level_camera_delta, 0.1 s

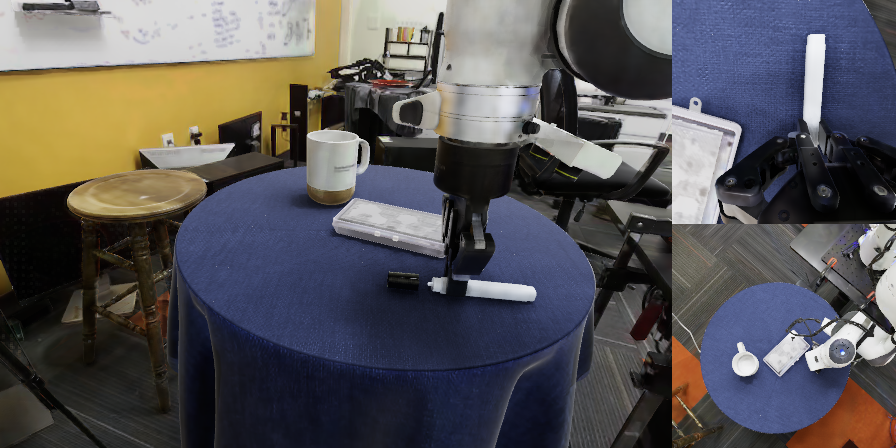R 148 246 359, 5 100 -1, -9 -1 -100, 16. Camera 263, 2 45 90, 100 -4 0

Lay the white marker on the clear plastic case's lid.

R524513499500500496484
